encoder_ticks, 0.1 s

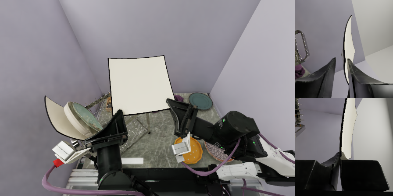R joints 77 68 95 -21 13 -106, 140 5 580, 43 90 13, -27 -1 96, 5. L joints 61 32 113 -58 44 -92, 89 174 592, 92 25 29, -20 -32 92, 28. Camera -101 72 880, 67 2 -74, 0 -100 -3
2921,2820,3131,1811,2194,848,5,2744,2413,3338,1386,2545,1001,28

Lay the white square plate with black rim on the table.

2923,2807,3138,1871,2200,848,0,2623,2411,3386,1278,2420,1095,28
